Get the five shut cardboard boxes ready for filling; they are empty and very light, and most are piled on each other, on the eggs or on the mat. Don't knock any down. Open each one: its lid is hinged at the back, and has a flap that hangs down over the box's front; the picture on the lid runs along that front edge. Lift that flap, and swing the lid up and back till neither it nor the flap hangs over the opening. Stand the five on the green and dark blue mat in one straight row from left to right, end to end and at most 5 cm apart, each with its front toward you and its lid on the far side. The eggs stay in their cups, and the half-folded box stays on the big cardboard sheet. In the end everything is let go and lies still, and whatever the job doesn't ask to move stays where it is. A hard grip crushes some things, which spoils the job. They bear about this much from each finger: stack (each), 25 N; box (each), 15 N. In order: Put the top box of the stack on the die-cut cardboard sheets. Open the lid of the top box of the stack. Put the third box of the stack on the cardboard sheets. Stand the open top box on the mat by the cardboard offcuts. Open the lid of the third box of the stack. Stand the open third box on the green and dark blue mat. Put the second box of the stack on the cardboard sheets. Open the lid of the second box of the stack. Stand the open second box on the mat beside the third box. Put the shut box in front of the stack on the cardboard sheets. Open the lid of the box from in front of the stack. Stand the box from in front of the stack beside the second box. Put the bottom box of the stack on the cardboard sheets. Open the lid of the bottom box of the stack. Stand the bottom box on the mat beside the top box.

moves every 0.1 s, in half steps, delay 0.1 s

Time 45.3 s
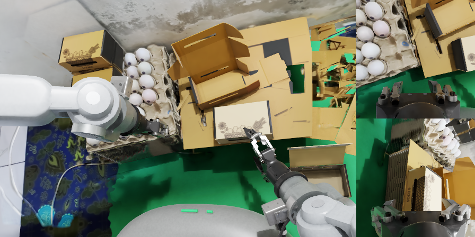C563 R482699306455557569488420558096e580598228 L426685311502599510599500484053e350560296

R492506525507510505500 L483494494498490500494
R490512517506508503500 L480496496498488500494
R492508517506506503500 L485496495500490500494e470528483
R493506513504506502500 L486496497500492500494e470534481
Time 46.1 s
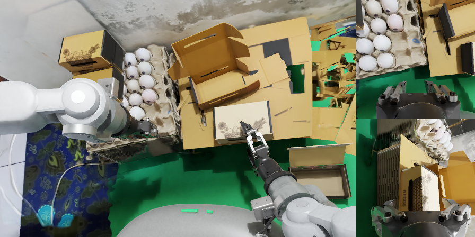C563 R479701312459549577497415553096e576606230 L421685310501600509600499495037e341567291

R497502506 L492498497498496500494e481526486
R498500504e499508490 L498498498500500500494
Re499506490 L500496502500500500494
L498498498500500500495
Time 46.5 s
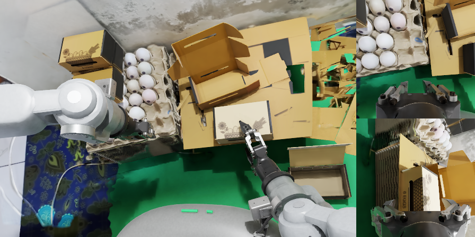C563 R479702313460548578498415552096e575609230 L420684310501600508600499497030e339569290

R500498504
hold
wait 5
R498500516
R497500532500502500500
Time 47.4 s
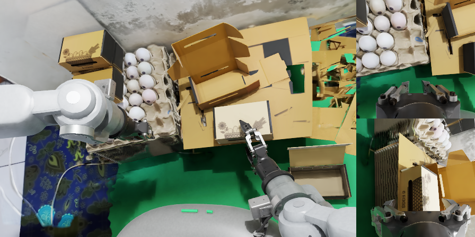C563 R479702313460549578498415552096e574609230 L419684310501600508600499497026e338569289

R496494537
R497496528
R498492516
R499486510
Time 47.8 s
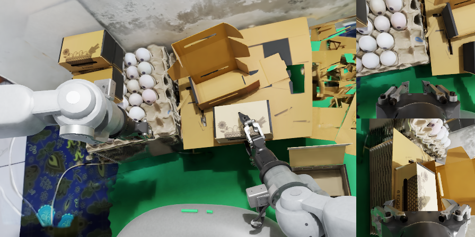C563 R478702319461548578499415552096e574610232 L419684310501600508600499497026e338569289

R498470504
R500458502e514486479
R500448498e516482474
R502442496
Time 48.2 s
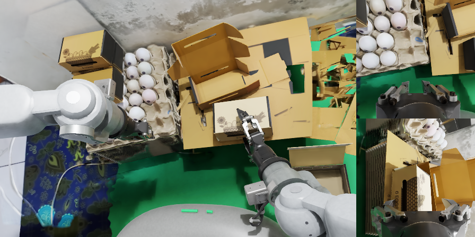C563 R478696319461549578499415553096e575608230 L419684310501600508600499497026e338569289

R501476510
R498514524
R500496518
R499458508
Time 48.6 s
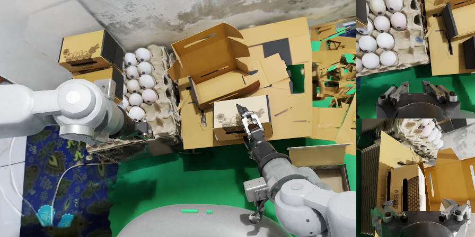C563 R478693321461549578499415553096e576606229 L419684310501600508600499497026e338569289

R499434506e516478478
R499432508e516478476
R500474524
R500518536
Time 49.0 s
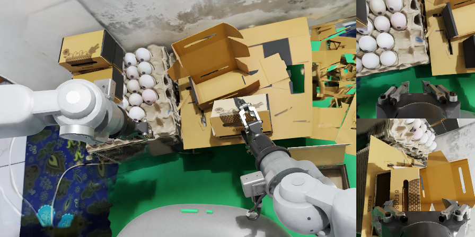C563 R478684323461549578499415553096e578603227 L419684310501600508600499497026e338569289

R500494522
R499444508
R498414500
R499416494e517472468
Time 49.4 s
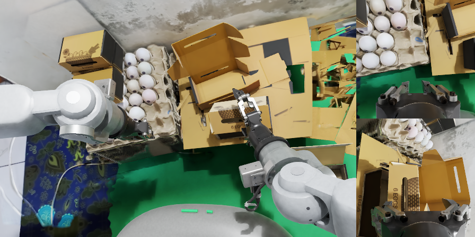C563 R478679326461549578499415553096e578602228 L419684310501600508600499497026e338569289

R500424498494500501500e513476473
R501428508490500501500
R500436538488500501500
R500454558484500500500
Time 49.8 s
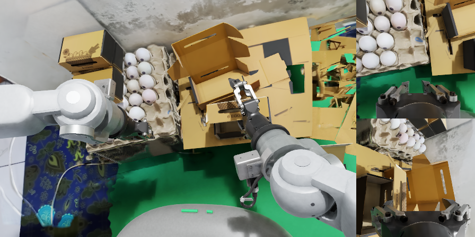C563 R478666326461554574499419559096e581597225 L419684310501600508600499497026e338569289

R499466552490500501500
R497478555488500501500
R498490562480500500500
R497480575484502500500e476518559
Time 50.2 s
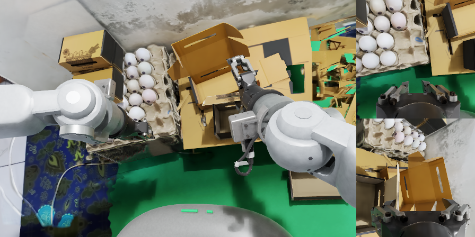C563 R478662336461564566499428569096e579596233 L419684310501600508600499497026e338569289

R497494573482502500500e470522561
R495506575480500500500
R497506575480500500500
R499504550488502499500
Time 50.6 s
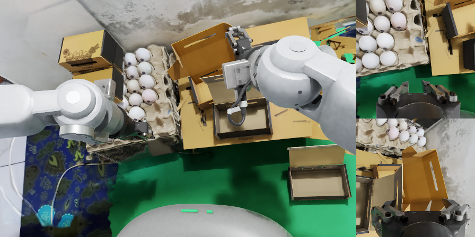C563 R478662350461574555498439579096e574598244 L419684310501600508600499497026e338569289

R499466494
R499434446
R498444460
R499478488e505502487
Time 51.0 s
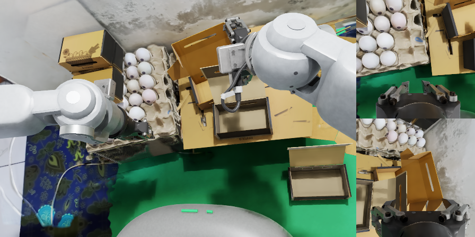C563 R478655348462576553499442582096e573596247 L419684310501600508600499497026e338569289

R502500498e499510494
hold
hold
hold
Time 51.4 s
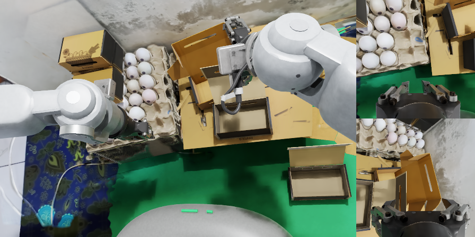C563 R478654347462575553499442581096e574596245 L419684310501600508600499497026e339569290

hold
R523492494504498500500 L517504504
R547484487508498501500 L531508509
R566492477510502499500 L537510510498498500500
R565502469510502499500 L533508513e530528519
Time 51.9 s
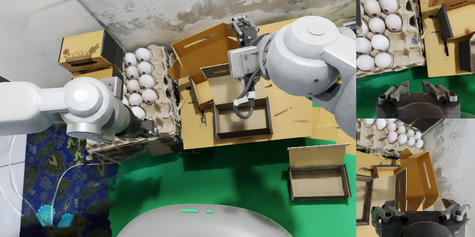C563 R483652346461573556498439579096e577594239 L423685311501600508600499497026e342571292

R556516460508502499500 L536508517498498500500e528532517
R552524457508502499500 L538508516
R544530453508500499500 L536508517496500500500
R543538451508500499500 L534508517
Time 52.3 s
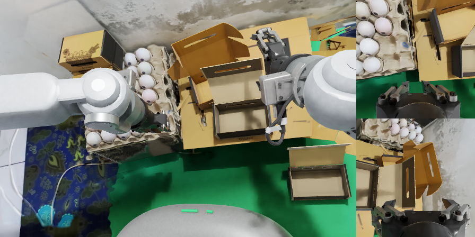C563 R493655338461568562499433574096e583589225 L431686314501600507600499498026e348575296

R537542450508500499500 L534508517
R535544448508500497500 L536508515498498500500e531524513
R533544448508500499500 L535510513e531528513
R531546449506500499500 L537510512
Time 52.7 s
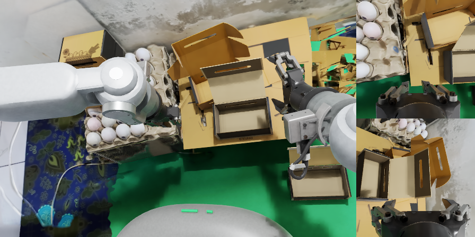C563 R500662330461563567498427568096e585584214 L438687318501600506600499499026e355577299

R531550449506502499500 L537510512498498500500
R529548449508500499500 L537510510
R529550447506500499500 L537512508
R533548450506502499500 L537512506496498500500
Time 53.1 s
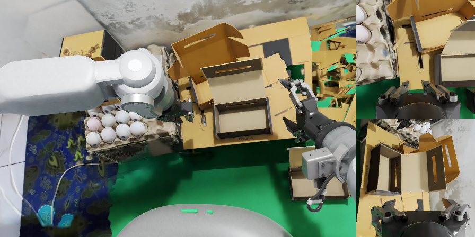C563 R505670320460558571499422563096e586580208 L446689320501600506600499500026e362580302

R531550451506500499500 L537512504
R533550448506500499500 L537512506
R534546454506502499500 L534514501e533526505
R528540459504500498500 L530512499e526526501
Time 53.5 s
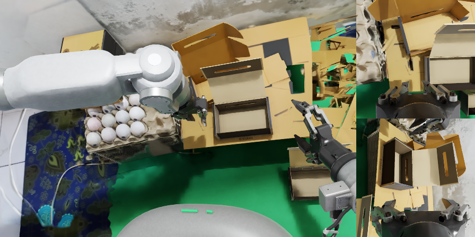C563 R511678311460553575499418557096e586578205 L453691321500600505600500500026e370583304

R523532468504500498500 L524510498498498500500
R514518483 L514506501
R512516483 L510506499
R513512485502500500500 L512506497
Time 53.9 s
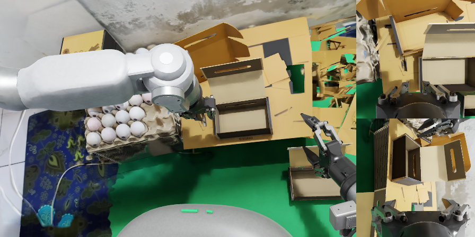C563 R514683306461551577499416555096e586577204 L457692321500600504600500501026e374586304

R514516483502500500500 L514506495
R513514485 L510506497
R511512487502500500500 L508506497
R509510489 L508504497
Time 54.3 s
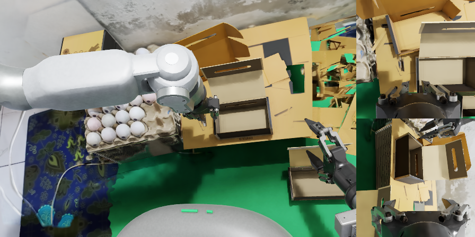C563 R516685304460549578499415553096e586578204 L459693321500600504600500501026e376586305

R509512489 L508504497
R507510491 L508504495
R507510491502500500500 L508506495
R503506494 L506504495
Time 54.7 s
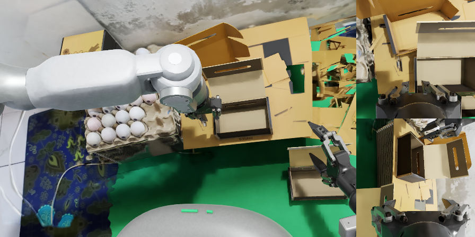C563 R518686302461548578499415552096e586578204 L461694321500600504600500501026e377587305

R501506494 L502502498
hold
Le500510498
Le500510498
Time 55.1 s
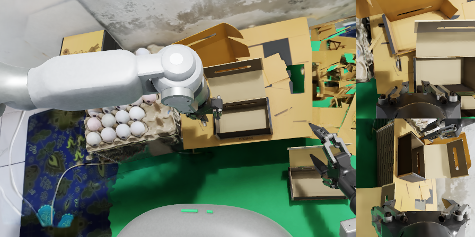C563 R518686302461548578499414552096e586578204 L461694321500600504600500501026e377587305

hold
hold
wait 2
L500510502498500500495
L499518506498502500495
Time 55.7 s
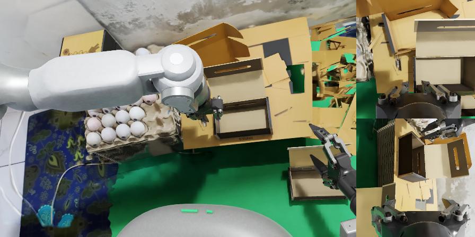C563 R518687301461548578499415552096e586578204 L461694321500600503600500501025e377588305

L501522506500502500494
L498524502500502502494
L498524498500500502494
L500524500500500500494
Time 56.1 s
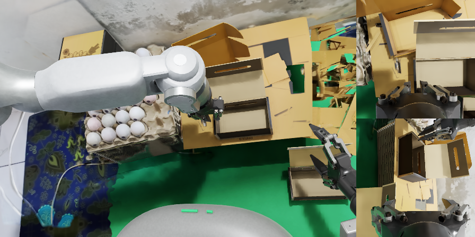C563 R518687301461548578499415552096e586578204 L461698322500600503600500500018e378590304

L500524498500500500494
L498524498500500500494
L500516498500500500495
L500506498500500500495
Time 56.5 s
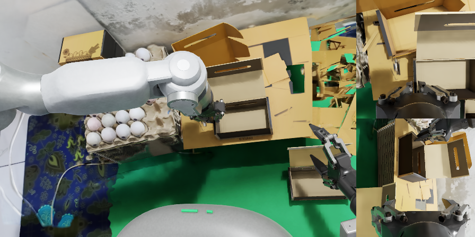C563 R518687301461548578499415552096e586578204 L461702322500600503600500500009e379592304

L502502498
hold
L500500498
hold
L500492498500500500507
L500484498
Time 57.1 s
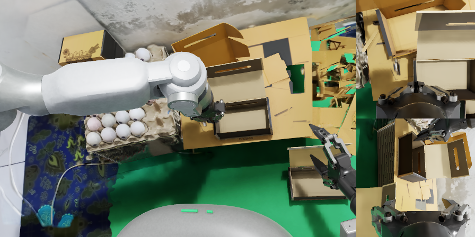C563 R518687301461548578499415552096e586578204 L461703322500600503600500500006e379592304

L500474502
L502468504
L502478504
L502490502
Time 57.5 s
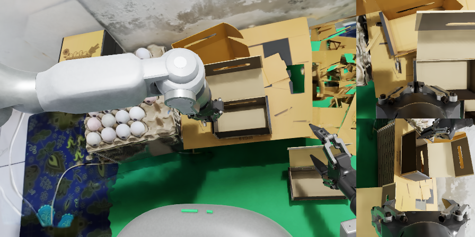C563 R518687301461548578499415552096e586578204 L461699322500600503600500500006e378590304

L502496500
L502496500
L502496502
hold
hold
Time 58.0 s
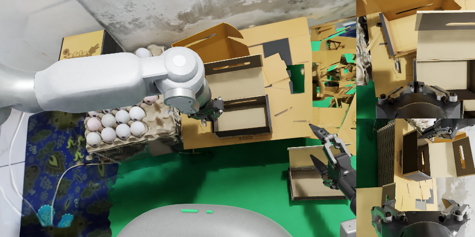C563 R518687301461548578499415552096e586578204 L461698322500600503600500500006e377590304

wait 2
L488490477
L477478452
L464480443
L456486446
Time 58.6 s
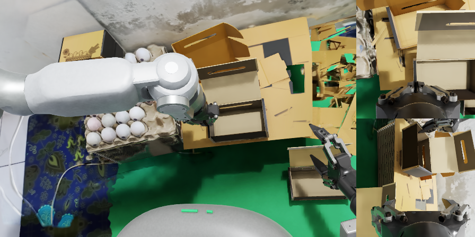C563 R518687301461548578499415552096e586578204 L458695317500600503600499501006e373588304

L443496453498502502500
L443500455e453478489
L440504462e450474487
L438504464
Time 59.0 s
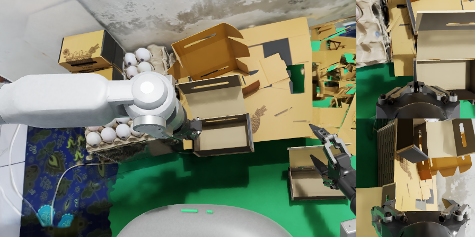C563 R518687301461548578499415552096e586578204 L447694308500600503600500501006e363586301

L434508466
L437508468
L435510470
L435512472
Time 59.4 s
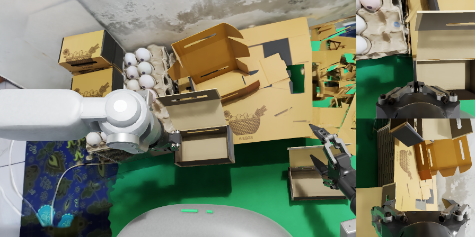C563 R518687301461548578499415552096e586578204 L434695302500600503600500501006e351583296

L435514472e453476474
L435514472498502500500e457472476
L433514476
L433516476
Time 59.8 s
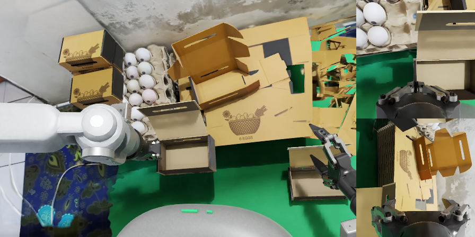C563 R518687301461548578499415552096e586578204 L420697298500600503600500501006e341579290

L435518476
L433518476
L433518476496502500500e465472469
L434518478e469470471
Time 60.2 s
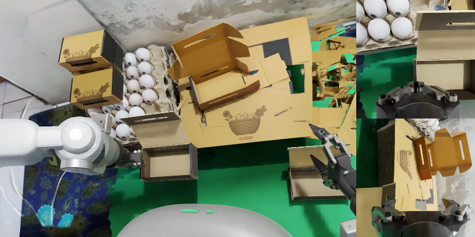C563 R518687301461548578499415552096e586578204 L407701294500600502600500500006e331577282

L430518483
L432522479
L434522480
L434522482
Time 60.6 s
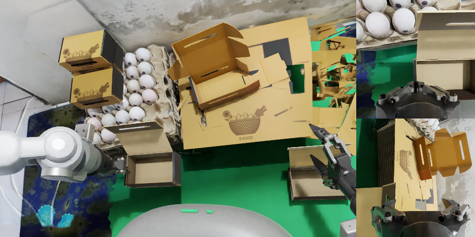C563 R518687301461548578499415552096e586578204 L393705290500600501600500499006e324573274

L432522483e474482464
L432522483e477482466
L430524485
L430526485
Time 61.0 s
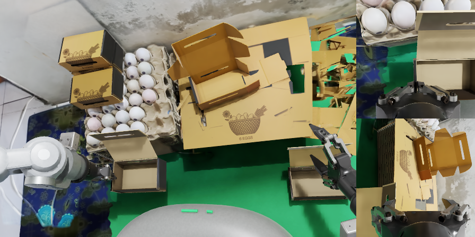C563 R518687301461548578499415552096e586578204 L380709288501600501600499499006e318571266

L430526487
L430526487
L430528487
L430528487
